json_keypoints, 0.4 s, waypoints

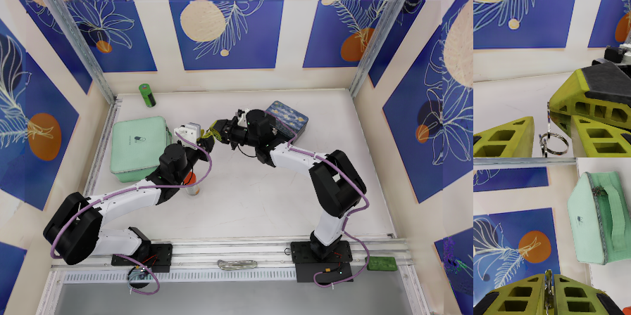R 368 56 239, 42 89 -19, -14 -14 -98, 5. L 345 75 245, 90 -43 -10, -41 -90 16, 24. Camera -186 -37 961, 52 1 -86, -1 -100 -2
{"right": {"points": [318.5, -51.0, 261.1, 370.2, 57.5, 250.9, 366.7, 54.1, 226.7]}, "left": {"points": [237.3, 126.5, 257.4, 336.0, 55.3, 248.5, 354.1, 94.9, 241.4]}}

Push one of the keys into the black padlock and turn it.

{"right": {"points": [319.6, -52.2, 260.0, 370.8, 56.1, 247.3, 368.0, 53.3, 227.7]}, "left": {"points": [241.0, 126.5, 257.7, 339.6, 55.0, 251.8, 357.9, 94.4, 244.6]}}
